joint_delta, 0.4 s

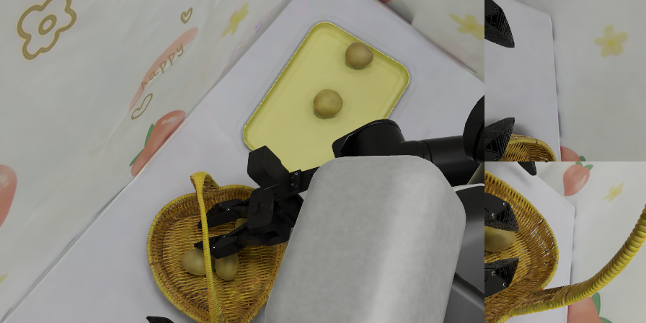R joints 22 -32 32 -130 -45 29 -12, 278 27 83, 56 64 -54, 43 -77 -47, 37. L joints 58 15 4 -144 12 26 3, 279 233 106, 82 -11 -56, -15 -99 -2, 92. Camera 169 59 1116, 12 -17 -98, -81 -59 0

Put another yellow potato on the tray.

R433455564465571595503529
